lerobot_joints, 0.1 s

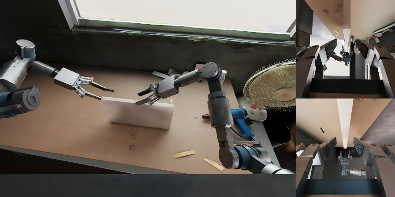R joints 139 -101 -84 -61 39 95 110, 518 47 463, 11 79 -61, -99 14 0, 52. L joints -151 -82 80 -27 -55 107 -79, 546 244 474, -13 -87 -47, 99 -15 0, 58. Torso joints 132. Base. Camera 54 -1 1020, 64 0 -77, 0 -100 -1
{"right_j1.pos": 139.2, "right_j2.pos": -101.4, "right_j3.pos": -83.7, "right_j4.pos": -60.7, "right_j5.pos": 39.2, "right_j6.pos": 95.2, "right_j7.pos": 110.2, "right_grip.pos": 56, "left_j1.pos": -151.1, "left_j2.pos": -82.0, "left_j3.pos": 80.2, "left_j4.pos": -26.7, "left_j5.pos": -55.3, "left_j6.pos": 106.8, "left_j7.pos": -78.7, "left_grip.pos": 62, "t1.pos": 132.0, "forward.pos": 0.0, "left.pos": 0.0, "turn_left.pos": 0.0}

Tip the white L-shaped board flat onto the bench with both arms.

{"right_j1.pos": 138.1, "right_j2.pos": -99.2, "right_j3.pos": -81.2, "right_j4.pos": -64.5, "right_j5.pos": 42.5, "right_j6.pos": 98.7, "right_j7.pos": 109.3, "right_grip.pos": 71, "left_j1.pos": -152.0, "left_j2.pos": -81.8, "left_j3.pos": 81.0, "left_j4.pos": -24.3, "left_j5.pos": -55.6, "left_j6.pos": 105.7, "left_j7.pos": -77.4, "left_grip.pos": 61, "t1.pos": 132.1, "forward.pos": 0.0, "left.pos": 0.1, "turn_left.pos": 0.1}
